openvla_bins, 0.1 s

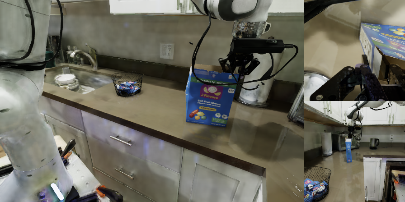R 310 -76 646, 4 81 58, -99 -4 14, 24. Camera 427, 1 -90 -45

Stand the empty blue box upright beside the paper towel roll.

128 127 128 128 128 128 97
